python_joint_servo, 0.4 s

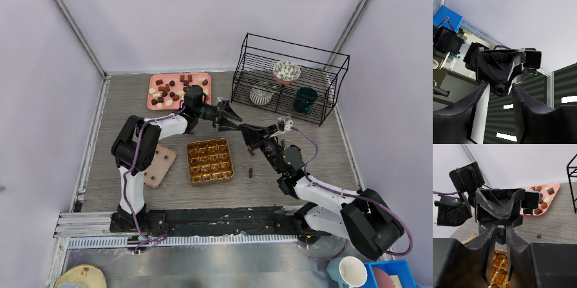R joints 35 67 17 61 2 29, 292 -84 237, 82 54 20, 56 -68 -48, 13. L joints -29 119 73 35 74 -113, 315 -62 221, -22 -97 -5, 53 -16 83, 30. Camera -133 0 939, 45 2 -89, 2 -100 -1
right.servo_j([0.612, 1.162, 0.299, 1.061, 0.037, 0.505])
right.gripper.move(0.013)
left.servo_j([-0.507, 2.071, 1.271, 0.609, 1.285, -1.977])
left.gripper.move(0.030)

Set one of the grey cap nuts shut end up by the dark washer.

right.servo_j([0.587, 1.038, 0.274, 0.943, 0.016, 0.510])
right.gripper.move(0.000)
left.servo_j([-0.477, 2.072, 1.284, 0.550, 1.308, -1.921])
